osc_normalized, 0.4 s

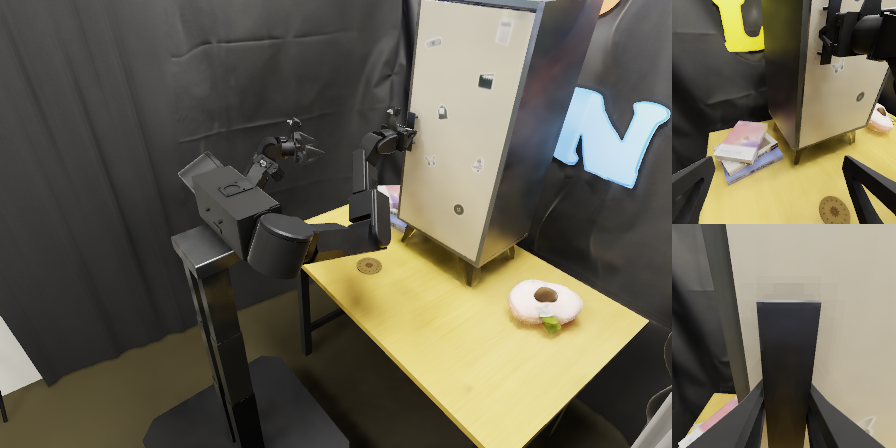R 778 36 505, 100 2 -1, 2 -100 0, 29. L 548 252 433, 91 -40 -13, -40 -92 0, 99. Base. Camera -242 -846 1035, 51 65 -56, 78 -62 0

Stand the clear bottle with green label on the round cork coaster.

[-0.276, -0.068, 0.000, -0.004, 0.003, 0.255, 1.00, -0.003, 0.007, -0.005, 0.016, 0.000, 0.002, -0.98, 0.000, 0.000, 0.005]
